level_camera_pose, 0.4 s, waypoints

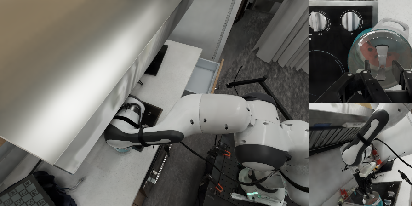R -169 766 326, 1 100 0, -42 1 -91, 40. Camera 1065, 0 83 56, 100 0 0
R458691332501600500458501409040

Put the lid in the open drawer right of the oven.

R458691331500600500458500409040
